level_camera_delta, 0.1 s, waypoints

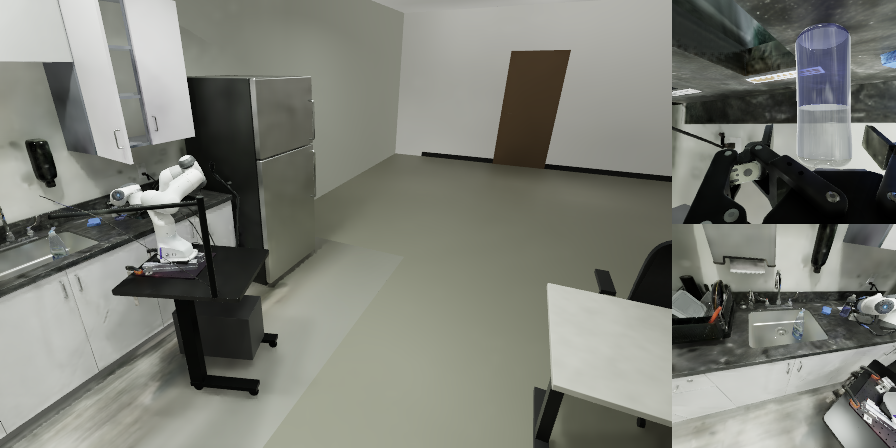R -1468 850 2343, -49 43 75, -83 0 -55, 88. Camera 972, 0 39 92, 100 0 0

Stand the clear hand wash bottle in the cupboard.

R462519532499496500500
